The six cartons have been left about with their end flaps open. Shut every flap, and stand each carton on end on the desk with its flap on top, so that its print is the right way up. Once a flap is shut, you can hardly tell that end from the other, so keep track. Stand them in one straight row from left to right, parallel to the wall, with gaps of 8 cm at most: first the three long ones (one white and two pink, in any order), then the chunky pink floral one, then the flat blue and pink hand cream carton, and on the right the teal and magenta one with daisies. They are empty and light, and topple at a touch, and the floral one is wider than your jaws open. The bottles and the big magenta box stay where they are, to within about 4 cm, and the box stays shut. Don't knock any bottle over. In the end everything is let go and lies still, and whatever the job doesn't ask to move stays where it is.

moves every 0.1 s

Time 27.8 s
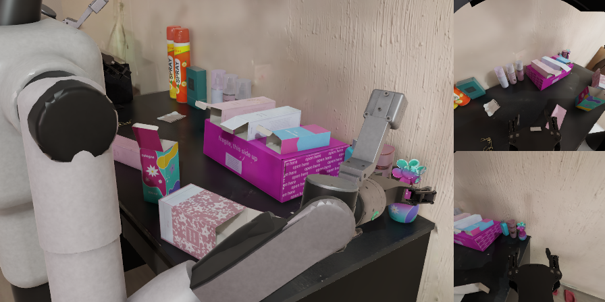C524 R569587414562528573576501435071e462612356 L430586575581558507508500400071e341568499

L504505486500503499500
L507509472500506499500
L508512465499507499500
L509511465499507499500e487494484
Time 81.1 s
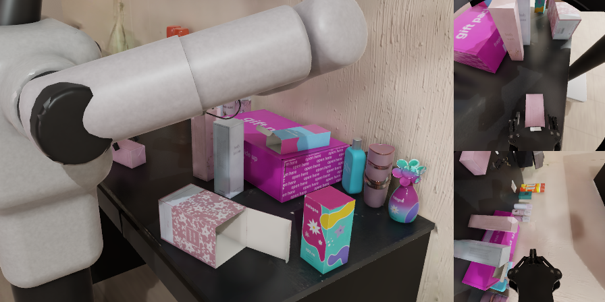C524 R493573506519520596504402520000e525524386 L431629550541587472441502420070e349540515

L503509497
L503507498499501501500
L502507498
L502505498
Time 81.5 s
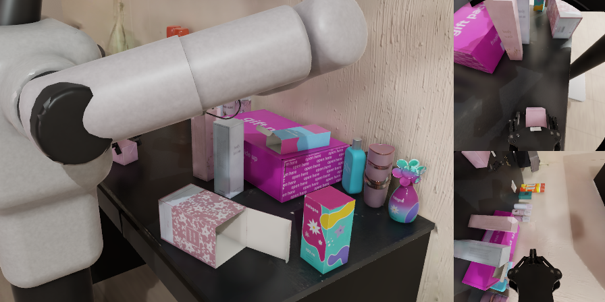C524 R493573506519520596504402520000e525524386 L432631549540587471440501420070e351541517

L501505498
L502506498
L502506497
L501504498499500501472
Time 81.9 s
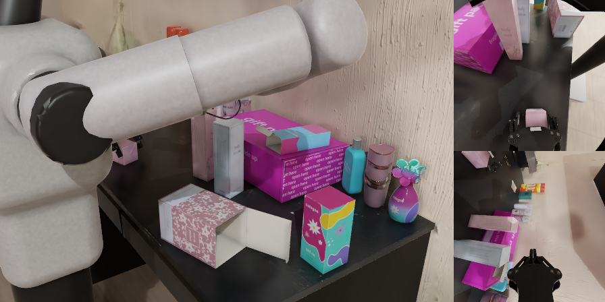C524 R493573506519520596504402520000e525524386 L433633548540587471440501420065e352541518

L500502499499500500472
L499501500499500500482
L499501500500500500493
L499501500500500501493
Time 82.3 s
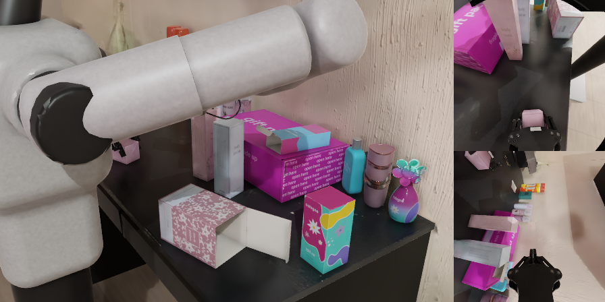C524 R493573506519520596504402520000e525524386 L433633548540587470440500420050e352541518

L499501500500500501493
hold
hold
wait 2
L500501500500500500521
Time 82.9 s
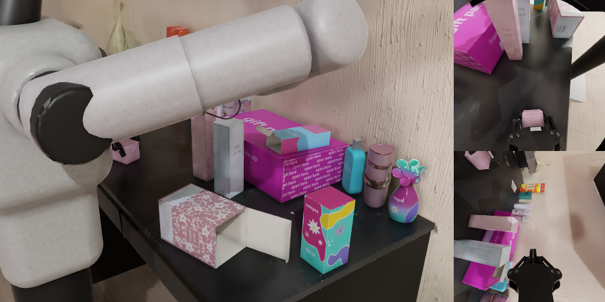C524 R493573506519520596504402520000e525524386 L433633548540587470440500420052e352541518

L500500500500500500521
L500500500500500500515
hold
hold
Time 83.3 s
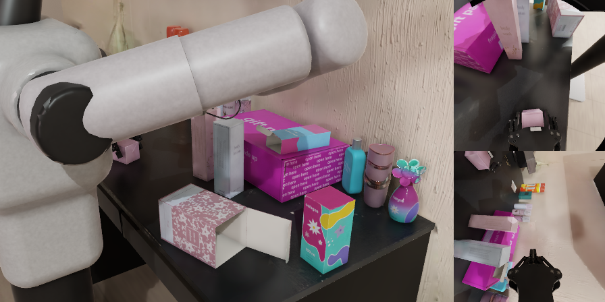C524 R493573506519520596504402520000e525524386 L433633548539587470440500420070e352541518

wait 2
L496489504
L491478508
L487468514506497495500
L486464516511494491500
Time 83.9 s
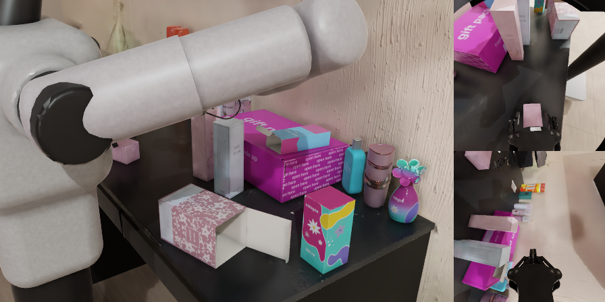C524 R493573506519520596504402520000e525524386 L429624552543587475441506419070e348540514

L490477509507496493500
L497491502502499497500
L501498499
hold
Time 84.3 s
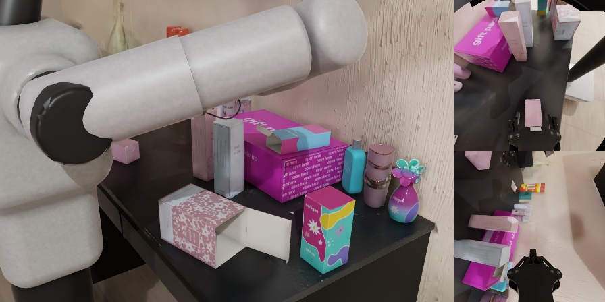C524 R493573506519520596504402520000e525524386 L427621553547586479444511418070e343539510

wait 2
L506496513
L512492527
L516490534500501500500
L510494521
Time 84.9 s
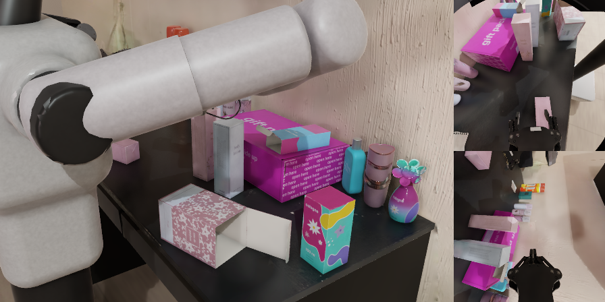C524 R493573506519520596504402520000e525524386 L431618562547586479443511419070e349540515

L504500523502499498500
L499505531503498496500
L497506529503498497500
L483504509503498499500
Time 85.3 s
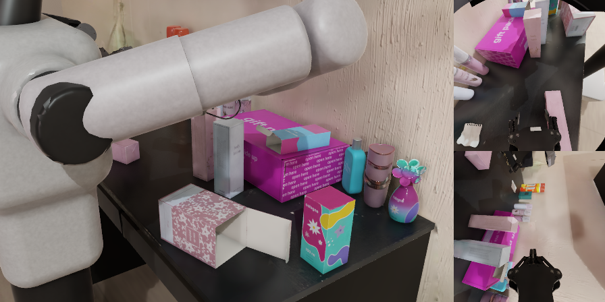C524 R493573506519520596504402520000e525524386 L431618572552584483445517418070e352541518

L471500493503498498500
L465499489503497498500
L476500492502498499500e483489484
L482502492502499500500e490487489
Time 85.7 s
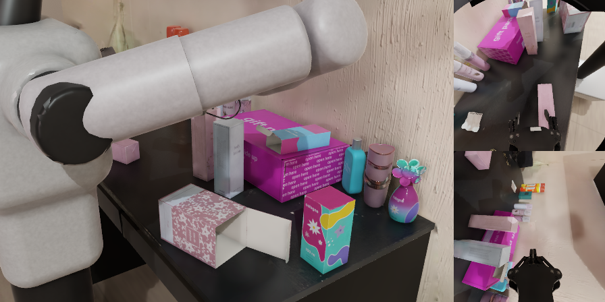C524 R493573506519520596504402520000e525524386 L421617569555583488448522417070e344538511

L481506491
L481506491
L486504493
L489503495501499500500
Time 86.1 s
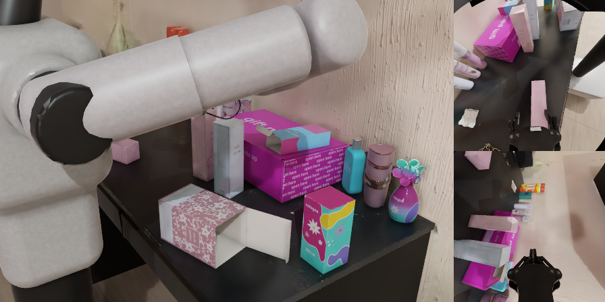C524 R493573506519520596504402520000e525524386 L415619566554583490449523417070e341536507

L490503496
L492503496
L493503496
L493502496
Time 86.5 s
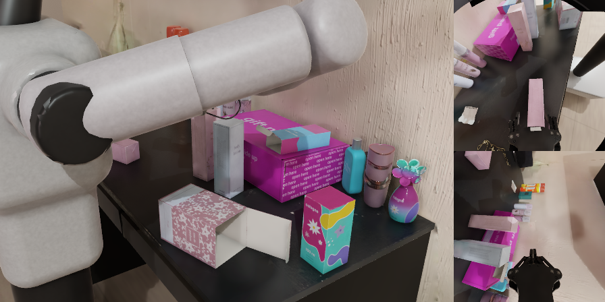C524 R493573506519520596504402520000e525524386 L412619565555583491449524417070e339535505

L493502497
L494502497
L496502498e500494499
L498502499e501494500
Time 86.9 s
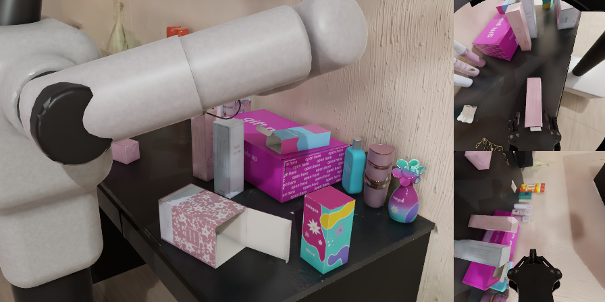C524 R493573506519520596504402520000e525524386 L410620564554583491449524417070e339534504

L499502499
hold
hold
hold
L505511498498503502500
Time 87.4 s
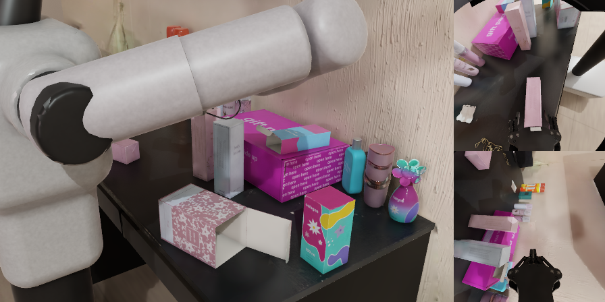C524 R493573506519520596504402520000e525524386 L410621564554584490449523417070e340533505

L509520497495505505500
L507516497495504504500
L505513498497501503500
L504514497498501502500
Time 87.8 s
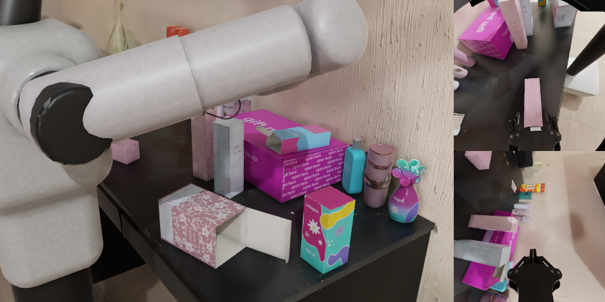C524 R493573506519520596504402520000e525524386 L414626563550585483444516419070e344536510

L506515496498502502500
L504512497
L503509498499500502500
L501508499
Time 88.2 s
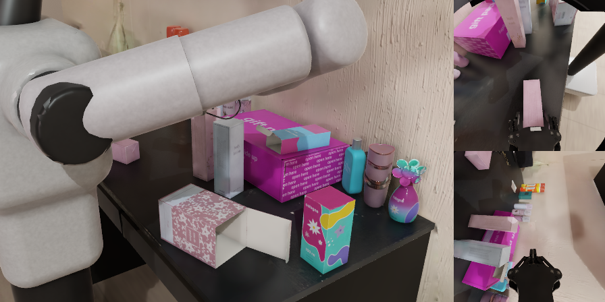C524 R493573506519520596504402520000e525524386 L416630562548586481443514419070e346537513

L502507499499501501500
L500506499
L500505499
L500506499
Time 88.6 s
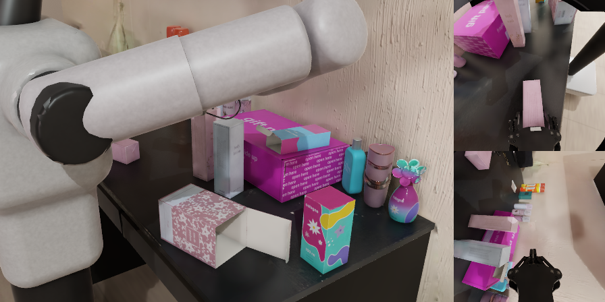C524 R493573506519520596504402520000e525524386 L417632562547586480442513420070e348537514

L501506499
L500504499499500501472
L499502500499500501472
L499501500500500500482
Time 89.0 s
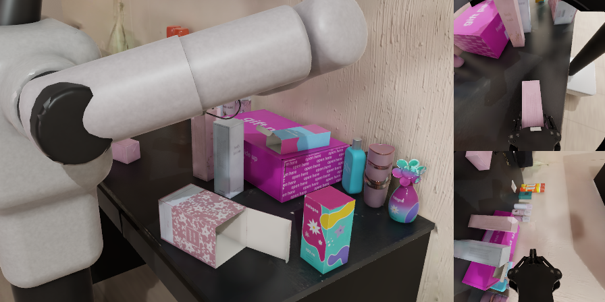C524 R493573506519520596504402520000e525524386 L417633561547586479442513420052e348538515

L499501500500499500491
L498501500500499501491
L498501500500500501491
L498501500
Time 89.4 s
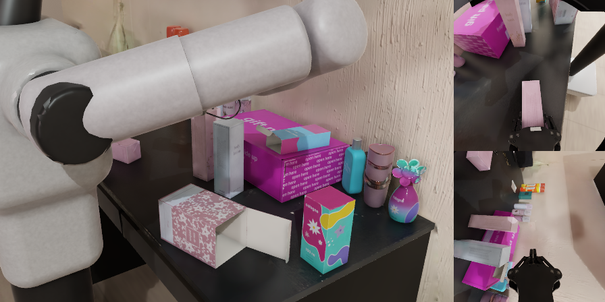C524 R493573506519520596504402520000e525524386 L417633561547586480442513419052e348538514

L498501500
L498501500
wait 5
L504487500502503500490
L509473500505505500490
L514470502505504498490
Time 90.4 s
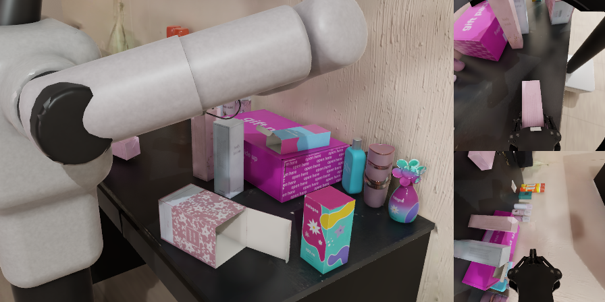C524 R493573506519520596504402520000e525524386 L418628561545587481438515423051e347537513

L522477503508509498490
L528484503512513498490
L535485501513515497490
L534486500513515498490
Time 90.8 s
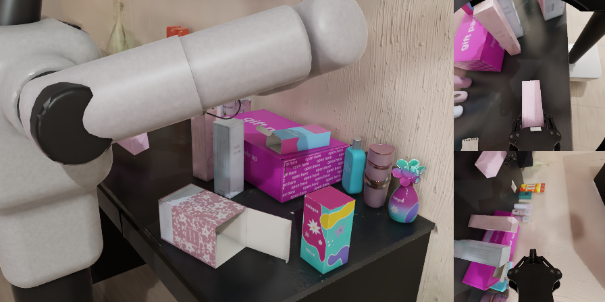C524 R493573506519520596504402520000e525524386 L427623562542590487426526438051e347538514

L534487500513515498490
L535488500513515497490
L534489500513515498490
L533489499513515498490
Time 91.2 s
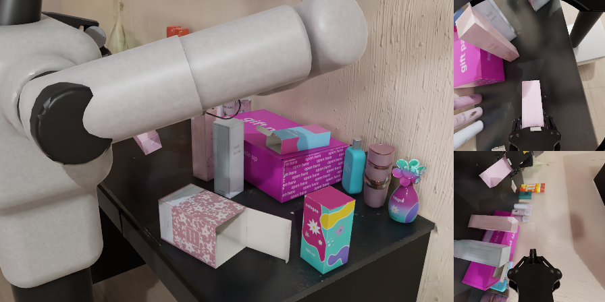C524 R493573506519520596504402520000e525524386 L439620563541591496415536461051e351539517

L533488499513515497490
L532489499513515498490
L532489498513515498490
L532488497513515497490
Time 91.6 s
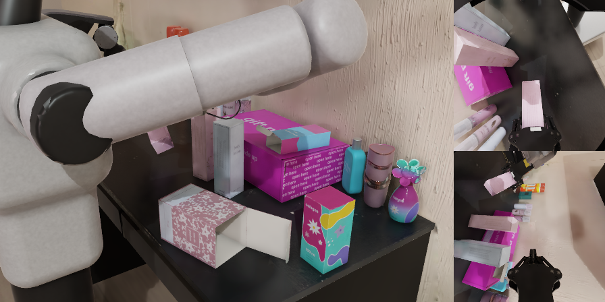C524 R493573506519520596504402520000e525524386 L450617563542590505410543488051e354540519

L529489497513514497490
L527489496513514497490
L525490494513514497490
L523490494513514497490
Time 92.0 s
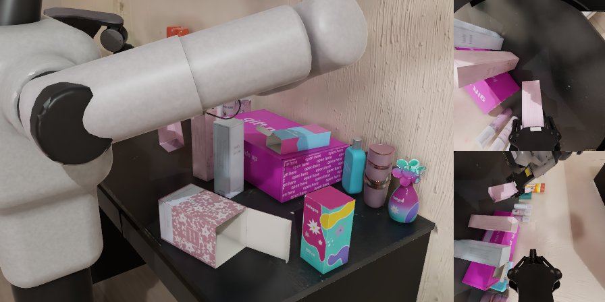C524 R493573506519520596504402520000e525524386 L460614563546587514412545515051e356541521

L520491492514514497490
L518492491514513497490
L515493489513513496490
L512495489513513496490
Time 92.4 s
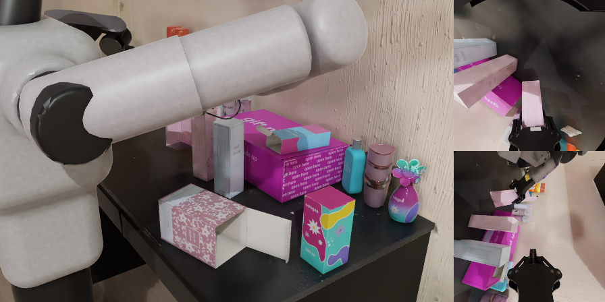C524 R493573506519520596504402520000e525524386 L467611560554581523419542541051e356541520

L509496489513512497490
L508497488514512497490
L507498488514512496490
L506499487513513496490
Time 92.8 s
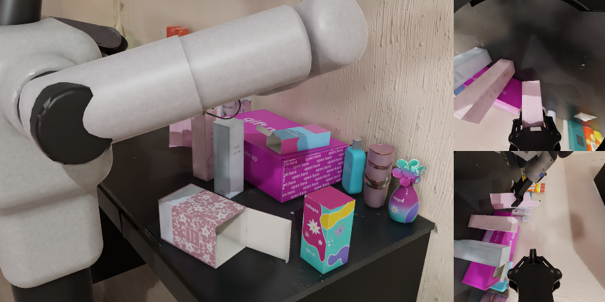C524 R493573506519520596504402520000e525524386 L470609556563572529431534564051e353540519

R495505508495498507500 L505500487513512497490
R491509515491497513500 L505500488513512497490
R495500513496498508500 L503501490507507498490
R495501511497498507500 L501501492506506498490e499493499
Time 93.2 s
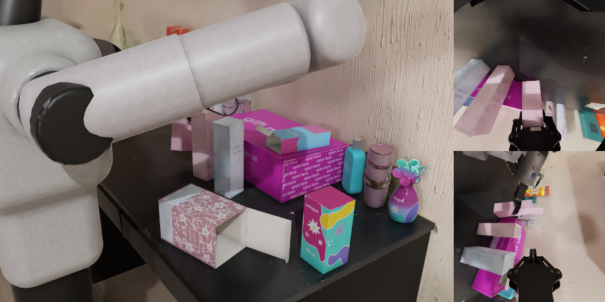C524 R490576510513531594516406529000e524523387 L472609553569565531442525577051e351539517

R493506512494498509500 L503500493509508498490e499493499
R494504513494498509500 L500504491508507499490
R496502508497499506500 L500502494504504499490
R498501506498499504500 L501500495503503499490
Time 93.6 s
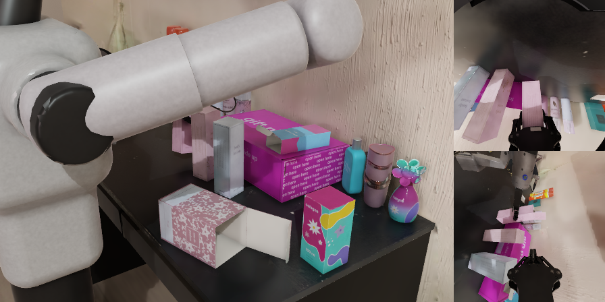C524 R488578513507539592525410536000e524523389 L472610551573561531449518584051e351537517

R496504506497498505500 L502500496504504499490
R497503507497499505500 L501501495503504499490
R497503506497499505500 L500500496503504499490
R496503506498499505500 L501500496504504499490
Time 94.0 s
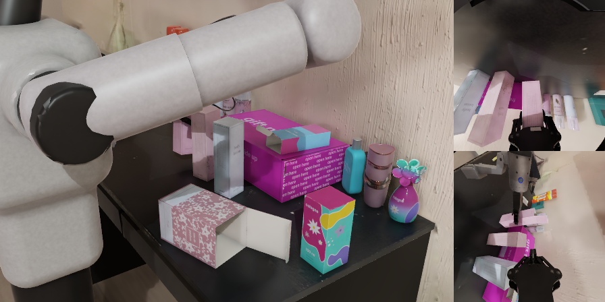C524 R487579516502543590530414540000e523523390 L472610549576558531454513588051e351537517

R497502506498499504500 L501500496504503499490
R496503505497499504500 L501500496503503499490
R498501503 L501500497
Re501506500
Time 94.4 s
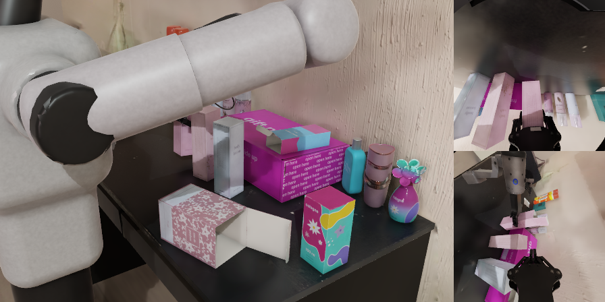C524 R486580517500545589533416543000e523524391 L473611548577556530457510590051e350537516

Re502506500
hold
hold
hold
R497505508496499506500 L501500497503503499490
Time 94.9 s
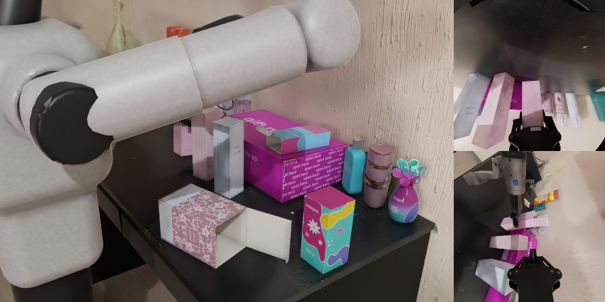C524 R485581517498547588535417544000e523525392 L473610548578555530458510590051e350537516

R494508515493498513500 L501501494506506498490
R491508519492497516500 L499503493506507498490
R490509519491496516500 L499504493506508498490
R490509519491496515500 L499514496505505499490
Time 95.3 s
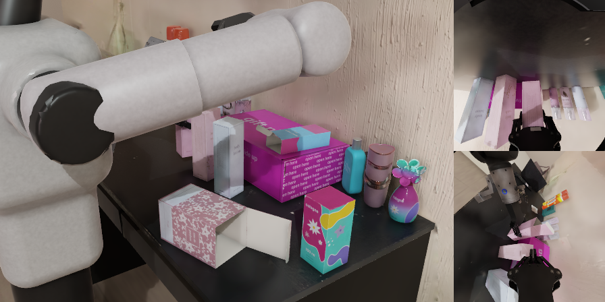C524 R482584524483556581549433556000e522529397 L473611545583550527468502595051e350537516

R490508518491496515500 L498525499503502500490
R491509522495498509500 L499522498
R493509526e490519524 L499515499
R488506526e488517524 L500506500
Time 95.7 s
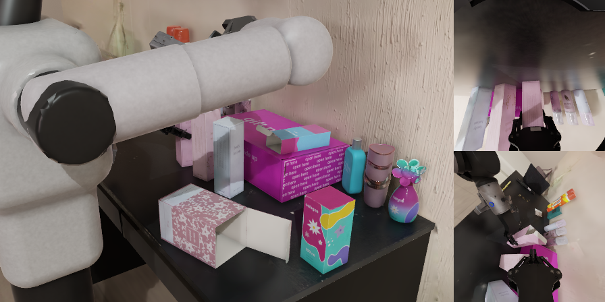C524 R479588533475558577554442561000e518533406 L473617545583549526469500595050e352538518

R488501526 L499503500
R488497527 L499502501
R488496527 L499502501
R487503525 L499502501
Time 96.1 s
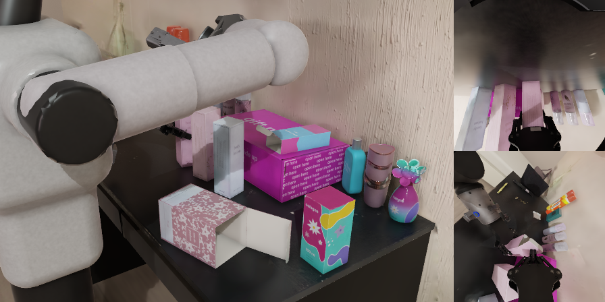C524 R475587544475558577554442561000e512536415 L473618545583549526469501595050e353539518

R488511524e482518521 L499502500
R491519517e486522516
R492523511
R495514505
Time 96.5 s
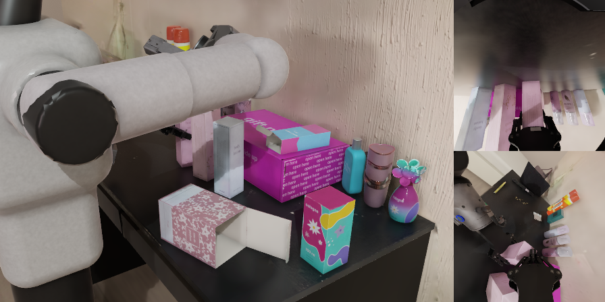C524 R472593550475558578554442561000e507542421 L473618545583549527469500595050e353539518

R497506502
R499494497 L500501500500500500521
R500484494 L500501500500500500521
R503481487 L493496498500500500516
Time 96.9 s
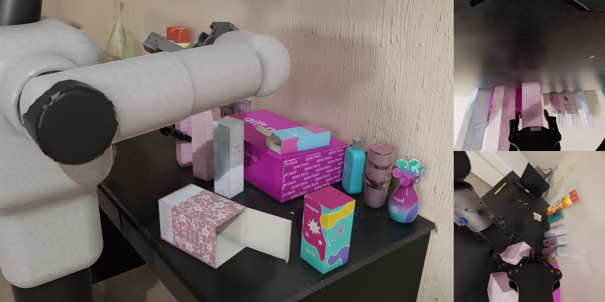C524 R472590548474559577554443562000e508541420 L472618545583549527469500595068e352538518

R505485484e515499484 L489491496
R505490484e514503485 L488491496
R502494488 L492493496
R500498494 L493493497
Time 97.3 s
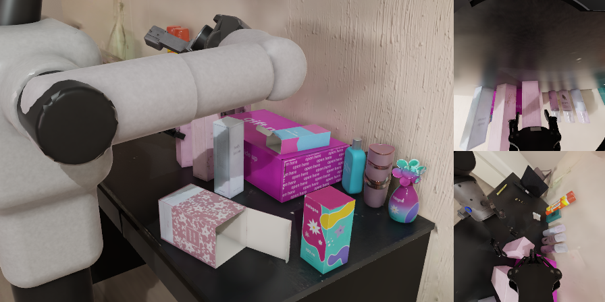C524 R474586543475558577554442561000e513540415 L468616544583550527469500595070e349535515

R499499498 L493493497
R498499499 L494494497
L495495497
L495495497
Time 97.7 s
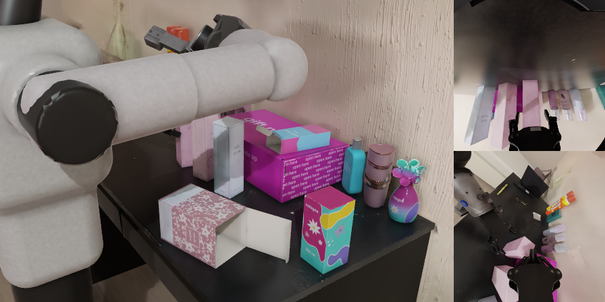C524 R474586543475558577554442561000e513540414 L466614543583550527469500595070e347533513

L495495498
L496495498
L497496498
L499497498
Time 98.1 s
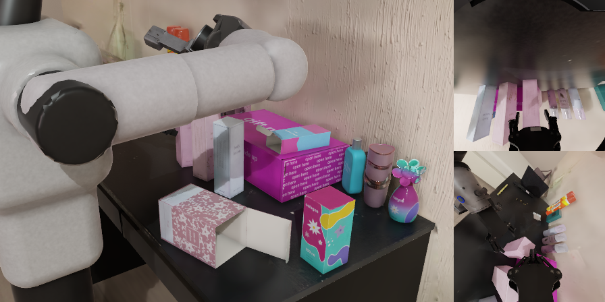C524 R474586543474558577554442561000e513540414 L464613542583550527469500595070e346531511

L500498499
L501498499
L501498499
L501498500
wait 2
R509497488 L495486498498500503500
R518494477 L490473497496500506500
R524492472499500500500 L490463498496500506500
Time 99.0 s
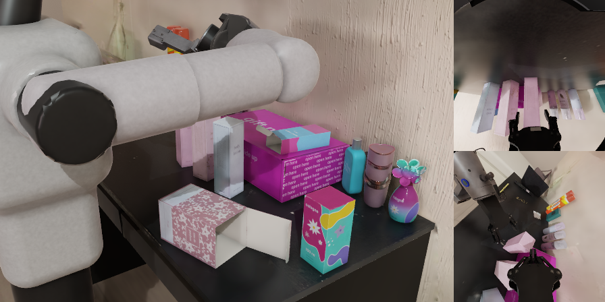C524 R478585537474559577554442562000e517539409 L461607541579556524469503595070e343528508

R515494482 L495475500498500503500
R514493482e511502480 L502474500499499503500
R516493475e514503474 L505471497496499507500
R522493471 L509461499497500506500
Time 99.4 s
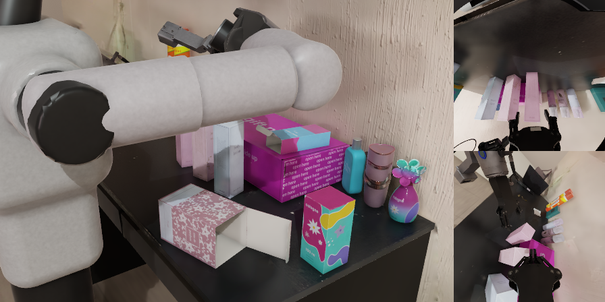C524 R485582528474559576553443562000e522539399 L460597540574564521467506594070e340527504

R515496481 L508472501
R514494482500499501500 L515479498500499503500
R516492475 L521482493498498506500
R523491471 L530475490498500505500
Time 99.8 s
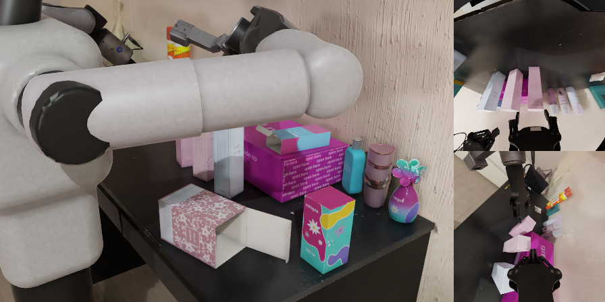C524 R492580519473559576553443563000e526538389 L466589538568570521464506593070e344531509

R514494482 L521482494499501503500
R513494482e505505480 L524489494499501502500
R515493475e505506474 L529496494498499505500
R521493471 L537495489498500504500
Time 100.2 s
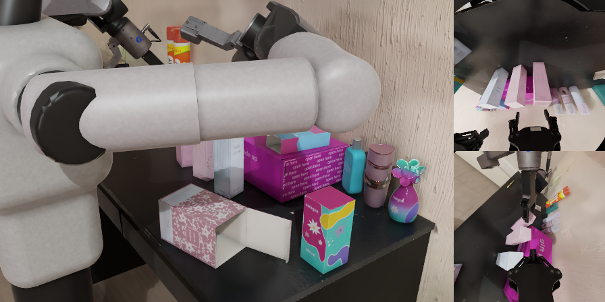C524 R498577509473559576553443563000e528538379 L476586536562575520463506593070e355539520

R514496481 L526495492
R514495481 L525498492499501502500
R516493475 L529501493498499505500
R522491471 L538500488497500504500
